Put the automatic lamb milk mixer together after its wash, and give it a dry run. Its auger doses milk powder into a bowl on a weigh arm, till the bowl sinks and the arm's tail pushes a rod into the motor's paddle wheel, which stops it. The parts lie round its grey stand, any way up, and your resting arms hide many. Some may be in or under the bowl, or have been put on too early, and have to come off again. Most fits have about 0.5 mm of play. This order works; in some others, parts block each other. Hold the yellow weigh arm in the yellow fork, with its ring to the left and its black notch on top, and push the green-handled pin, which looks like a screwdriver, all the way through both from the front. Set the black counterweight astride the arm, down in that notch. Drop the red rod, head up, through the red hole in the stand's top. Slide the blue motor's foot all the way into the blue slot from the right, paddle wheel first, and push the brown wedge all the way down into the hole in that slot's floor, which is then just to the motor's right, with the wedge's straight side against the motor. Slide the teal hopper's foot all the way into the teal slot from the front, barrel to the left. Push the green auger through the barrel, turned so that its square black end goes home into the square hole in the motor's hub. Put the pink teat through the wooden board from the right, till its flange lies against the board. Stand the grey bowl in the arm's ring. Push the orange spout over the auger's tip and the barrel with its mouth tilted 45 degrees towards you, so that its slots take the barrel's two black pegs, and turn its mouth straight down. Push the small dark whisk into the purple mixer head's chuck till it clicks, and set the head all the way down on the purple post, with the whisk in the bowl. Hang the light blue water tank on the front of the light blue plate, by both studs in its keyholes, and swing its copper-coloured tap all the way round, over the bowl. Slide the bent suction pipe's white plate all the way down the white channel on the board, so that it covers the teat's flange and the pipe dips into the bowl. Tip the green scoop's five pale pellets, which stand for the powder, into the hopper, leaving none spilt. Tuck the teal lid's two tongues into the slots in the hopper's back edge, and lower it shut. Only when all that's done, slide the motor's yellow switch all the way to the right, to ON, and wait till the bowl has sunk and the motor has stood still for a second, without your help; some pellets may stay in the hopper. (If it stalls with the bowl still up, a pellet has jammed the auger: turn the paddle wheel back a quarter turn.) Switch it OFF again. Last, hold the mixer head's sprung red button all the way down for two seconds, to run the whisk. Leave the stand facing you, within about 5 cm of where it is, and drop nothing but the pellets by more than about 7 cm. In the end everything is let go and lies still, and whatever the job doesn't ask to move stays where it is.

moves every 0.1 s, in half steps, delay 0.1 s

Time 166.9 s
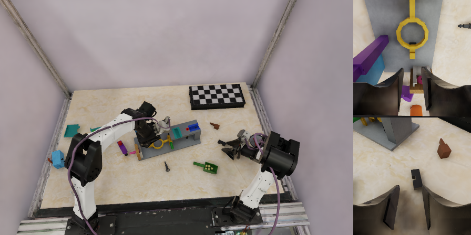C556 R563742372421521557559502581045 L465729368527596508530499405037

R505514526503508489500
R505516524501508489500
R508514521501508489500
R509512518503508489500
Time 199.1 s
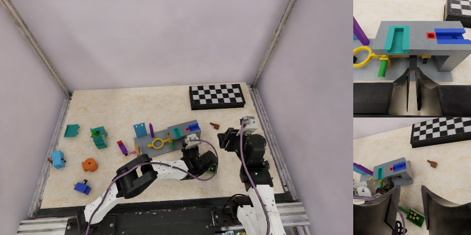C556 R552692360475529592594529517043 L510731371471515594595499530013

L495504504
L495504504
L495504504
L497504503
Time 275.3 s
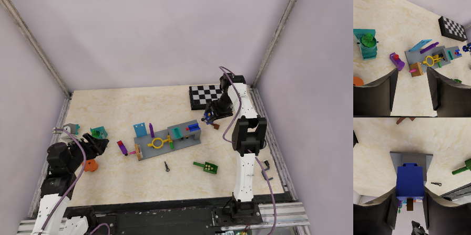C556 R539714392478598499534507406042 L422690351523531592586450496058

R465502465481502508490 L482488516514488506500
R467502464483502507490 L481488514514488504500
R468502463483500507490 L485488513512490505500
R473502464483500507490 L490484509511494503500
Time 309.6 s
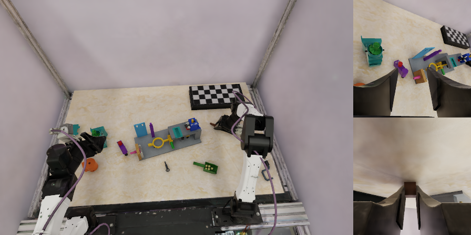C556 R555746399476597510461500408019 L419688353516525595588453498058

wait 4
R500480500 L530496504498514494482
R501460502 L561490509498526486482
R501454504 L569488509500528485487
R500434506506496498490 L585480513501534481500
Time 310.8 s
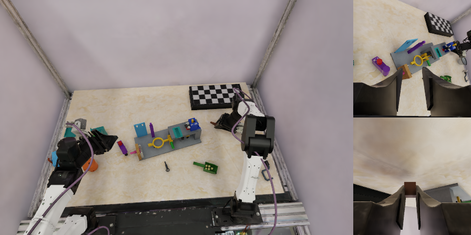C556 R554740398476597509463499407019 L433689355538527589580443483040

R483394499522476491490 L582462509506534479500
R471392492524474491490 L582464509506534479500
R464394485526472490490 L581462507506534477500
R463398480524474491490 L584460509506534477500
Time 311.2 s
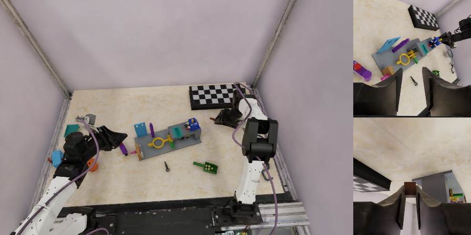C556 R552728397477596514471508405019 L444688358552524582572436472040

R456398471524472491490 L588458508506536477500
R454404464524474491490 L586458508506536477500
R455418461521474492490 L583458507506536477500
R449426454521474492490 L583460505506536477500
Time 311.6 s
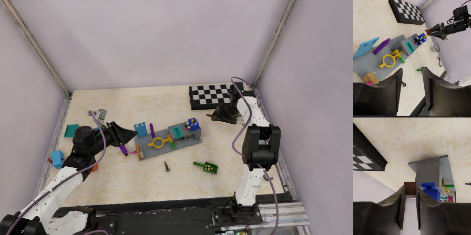C556 R546714394478595522483519403019 L456686360566519572560429463040

R449430453519476492490 L582460503508536477500
R449436453519478492490 L580460502508536477500
R447434453519478492490 L580460502506536477500
R445434454521478492490 L578458502506538477500
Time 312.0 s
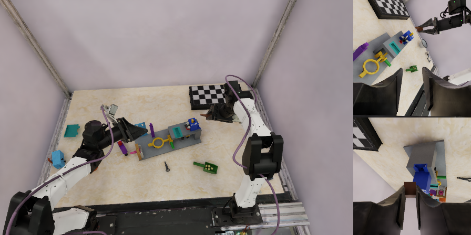C556 R537705388477593528495527404019 L467684362578512561547424455040

R447440453521478492490 L575460501506536477500
R446444451521478494490 L575462499506538477500
R446444451521480494490 L572466498506538477500
R449446454521480494490 L568466497504536478500
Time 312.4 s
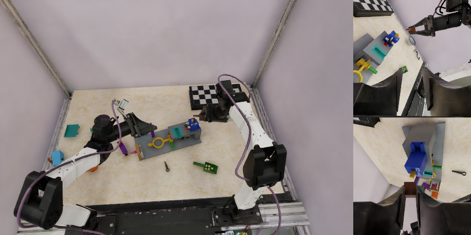C556 R528696381476591533505536407019 L478682364587504548532420449040

R445444454522480496490 L565466495504538478500
R445448456522480496490 L560468493504536478500
R450452458522482496490 L557470494505536480500
R466464470518488497490 L541476490504528484500
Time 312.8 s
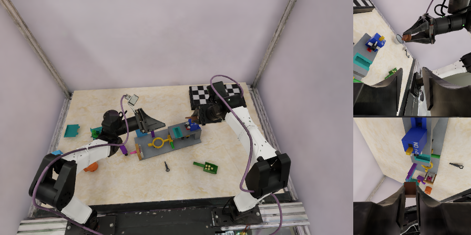C556 R519689374473588539516544411019 L487680367594495534516418445040

R472468477516490497490 L525480486504520491500
R478474481516492497490 L512482484504512493500
R476474482516492497490 L509484487503508497500
R477472484516492499490 L508488491503506497500
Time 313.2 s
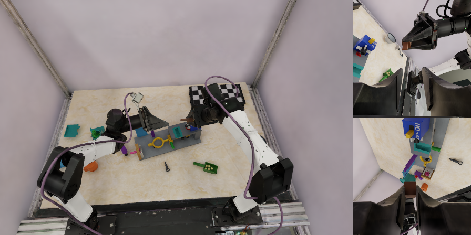C556 R514685370471587541522548415020 L491678366596490527507418444040

R482472489515494500490 L508494493
R486474494515496500490 L507496494
R486476496515496500490 L505500496
R486474496515496502490
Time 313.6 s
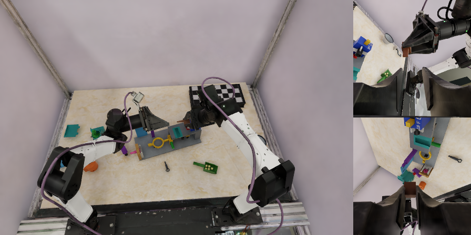C556 R511684367470586542526550417020 L492677365596489524505419442040

R486472496515496502490 L501504502
R489472497516498504490
R492476500513498502490
R495478504513500502490
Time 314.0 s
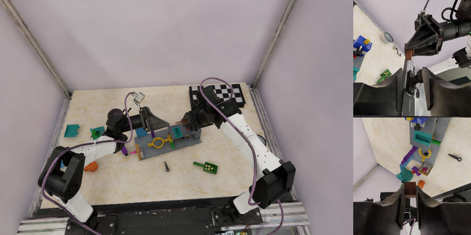C556 R509682366470585543528551419020 L492677365596489524505418443040

R496482507511500503490
R496482507511500503490
R495482506511500503490
R495482506511500503490
R495482506511500503490
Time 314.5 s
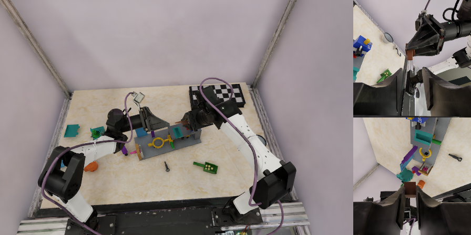C556 R509682366470585544528552419020 L492677365596489524505418443040

R497486505509500502490
R498494507
R499502504
R499504502
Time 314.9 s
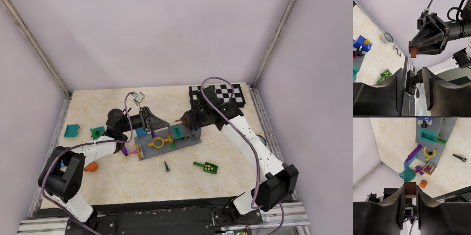C556 R509679366469582548527556422020 L492677365596489524505418443040

R500506500
R500504500
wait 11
L512498505
L523496508501498502500
L532496509
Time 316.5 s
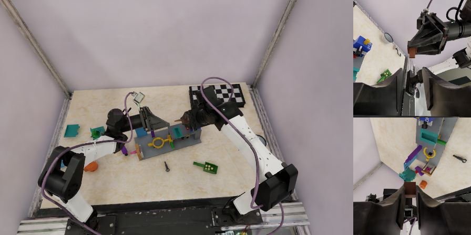C556 R508680367469582548528556422020 L492677365596488524505419442040

L534502511
L531508514
L526512517497494503500
L517512516499494502500
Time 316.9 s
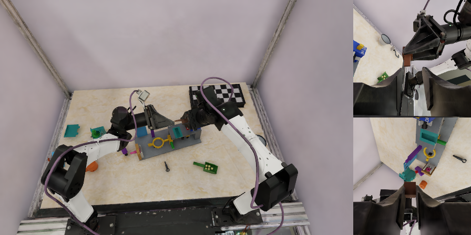C556 R508680367469582548528556422020 L497675366597488522503419442040

L517510514499494502500
L516510512501494502500
L518508511
L518508511
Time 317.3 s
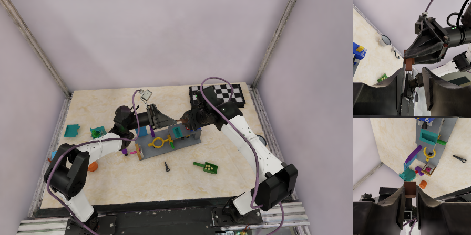C556 R508680367469582548528556422020 L500675367597488523504418443040

L518508511
L512506511
L507508510
L505510509
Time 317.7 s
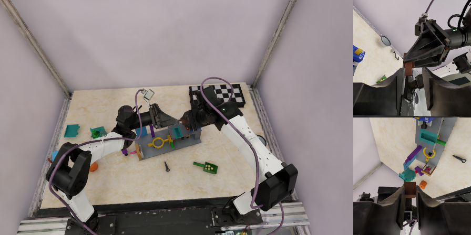C556 R509680366469582548528556422020 L502675367596488523503418443040

L504510507
L502510508
L504510507
L504508505
L503506503
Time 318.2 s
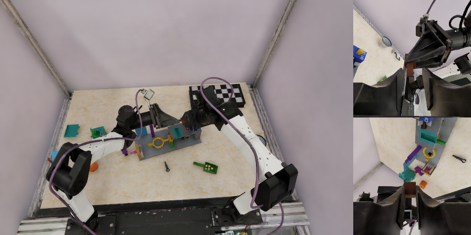C556 R509680366469582548528556422020 L502675368596488524505418443040

hold
hold
L498500501500500500460
L500498500500502500460
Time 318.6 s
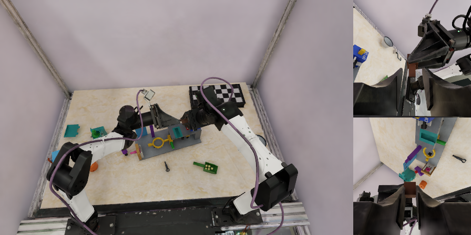C556 R509680366469582548528556422020 L502676368596489525506418442033

L500498500500502500475
L499496498500502500490
L499496498500502500490
L499496498500502500490
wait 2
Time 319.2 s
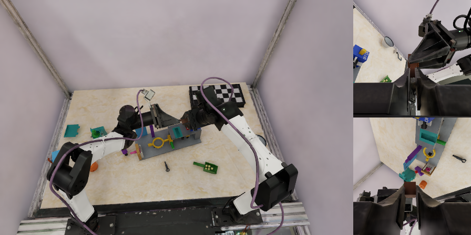C556 R509680366469582548528556422020 L502676368596490526506418443012

hold
hold
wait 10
R498500501501500502526
R500502500501500502526
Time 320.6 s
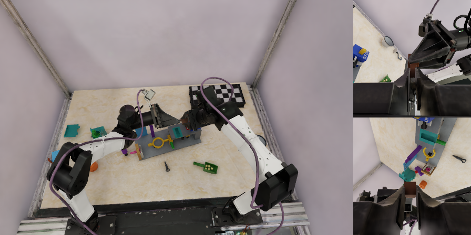C556 R509680366469582548528556422020 L502676368596490525507418443011

R500502500501500502524
hold
R503496497 L498504501
R505492494 L498504501
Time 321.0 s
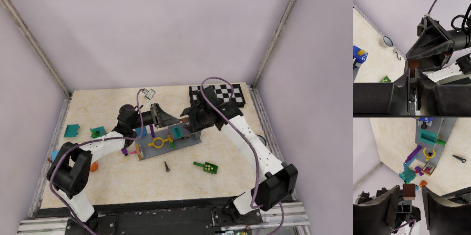C556 R509680366469582548528556422044 L502675368596489524506419442012

R510484491 L498504501
R513476486 L498506501
R519462478 L498506501
R523446470 L498506501
R522446475 L499506498
R517458478 L499506498
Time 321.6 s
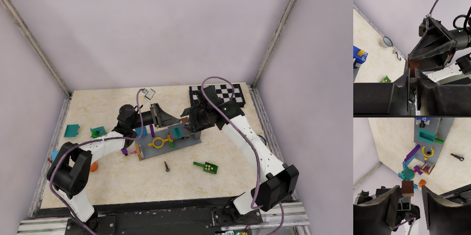C556 R509678365469583547528555421044 L502675368596489524505419442012

R514476483 L499506498
R511486488 L498506499
R510486491 L498506499
R508486493 L500504500
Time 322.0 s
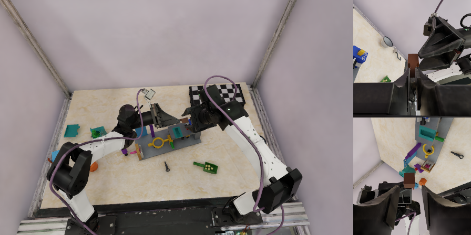C556 R510675363469582547528556422044 L502676368596489524506419442012

R507484494
R505486496
R503488497
R502496499
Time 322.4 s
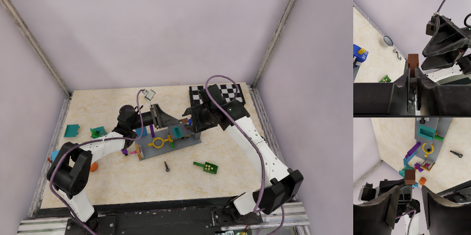C556 R511674362469582548528556422044 L502676368596490524506419442012

hold
R501504504
R501502504
R501502504
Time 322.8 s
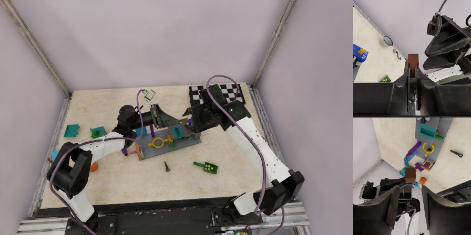C556 R511673362468582548528556422044 L502676368596490524506419442012

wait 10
R498504501
R496506499508486498506
R493508498516474497506
R491510496526462495500
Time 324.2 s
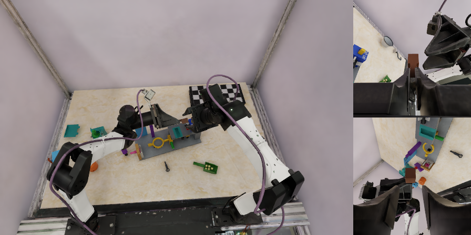C556 R511673362468581548530557424048 L502676368596490525506419442012

R490514493530456495500
R488508489536452496500
R487500491541452496500
R487500491543452496500
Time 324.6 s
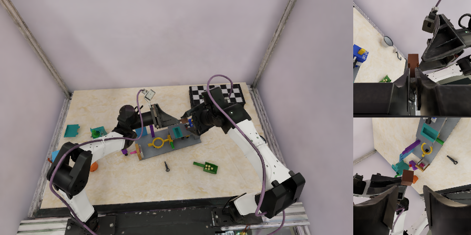C556 R511676362461578549545563437050 L502676368596490525506419442012

R486500494544452495500
R486502494544452495500
R486502494546454495500
R486502494549454496500
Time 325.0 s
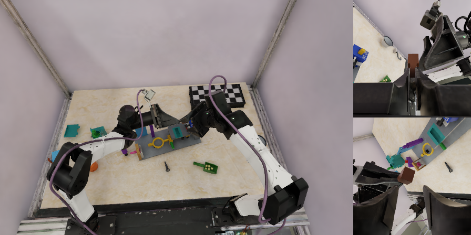C556 R510678361452570552559570459050 L502676368596490525506419442012

R488502493549454496500
R488500493551456496500
R486498494553458495500
R485498492553458495500
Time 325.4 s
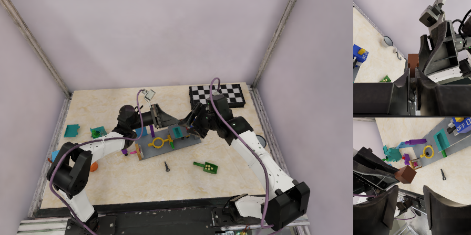C556 R509680360443562554567573485050 L502676368596490525506419442012

R485498492555458494500
R485496492555460494500 L492476500494500500490
R488498493555462494500 L485454498486500502490
R488498493555462494500 L477426494478502504490
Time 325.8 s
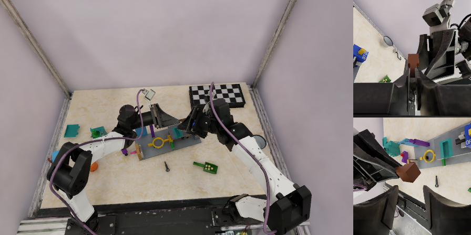C556 R508682359436554554570570513050 L502676368596490525506418444012

R487498491557464494500 L473404485472504504490
R490496493545472497500 L473420485478504502490
R490496493545474497500 L468430482468506505490
R487494491545472497500 L467446479457508510490
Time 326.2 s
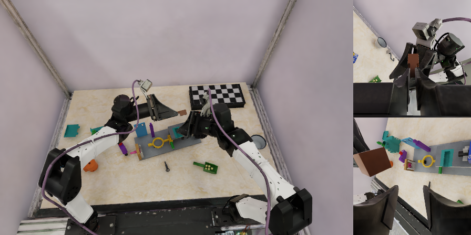C556 R507684359430546554569562537050 L500661368596492526506414450012

R487496491539476499500 L472466483457508510490
R488498489543474498500 L466464477453508510490
R486498489547474497500 L462470469451510510490
R487500485555470494500 L457488469443512511490
